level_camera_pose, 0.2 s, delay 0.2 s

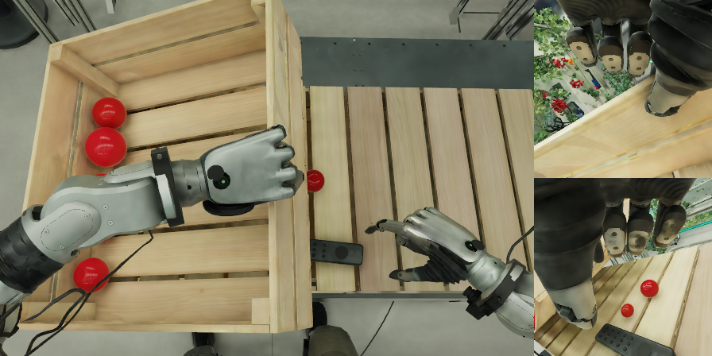R 180 559 69, -57 81 -12, 48 21 -85, 56, tips -12 -71 137, -13 -145 138, 3 -89 86, 15 -88 85, 32 -94 83. L 26 456 152, 34 85 39, 92 -38 2, 7, tips 2 89 130, 0 111 132, 9 87 86, 22 90 85, 38 96 78. Camera 986, 3 95 30, 100 -3 0
R545640267443581488548521415056t500500500i500500500m500500500r500500500l500500500 L506614288534585539592462502007t500500500i500500500m500500500r500500500l500500500

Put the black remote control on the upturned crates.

R544641264442580485549520415054 L507608289540581542590456500000i500501500
